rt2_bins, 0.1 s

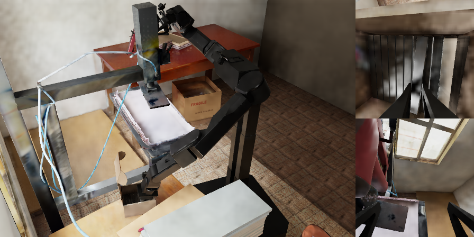R 345 -303 764, 92 0 -39, 11 -96 26, 99. L 568 188 49, 26 -25 -93, -96 5 -29, 16. Camera 784 1314 1330, -28 -78 -56, -94 34 0

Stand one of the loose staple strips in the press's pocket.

0 128 128 128 128 128 128 3 128 127 128 127 128 127 255
